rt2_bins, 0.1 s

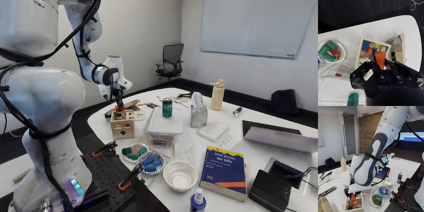R 416 360 189, 6 18 -98, 34 92 19, 31. Camera -20 -459 646, 62 64 -45, 71 -70 -2

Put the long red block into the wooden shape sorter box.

0 125 127 119 120 131 128 255
